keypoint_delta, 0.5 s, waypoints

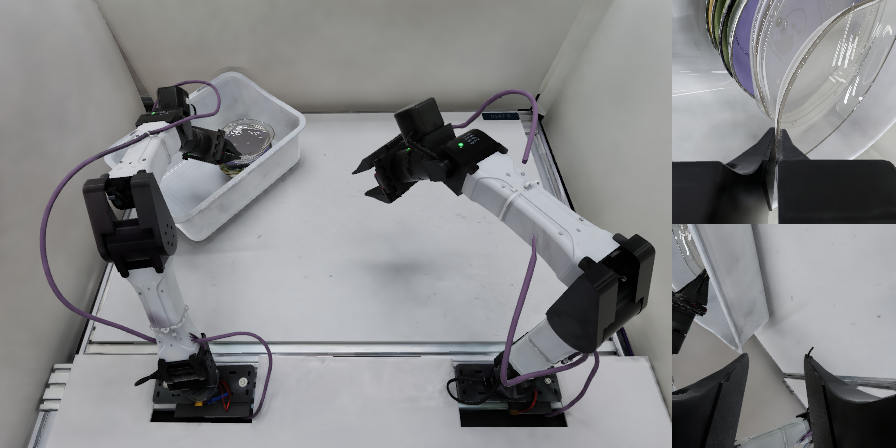R 45 610 462, -42 76 50, 49 65 -58, 40. L -266 728 635, 21 84 51, 26 -55 79, 3. Camera 856, -2 86 51, 100 2 0

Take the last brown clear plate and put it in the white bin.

R500500500498497503502503497 L492503511491501503495496510
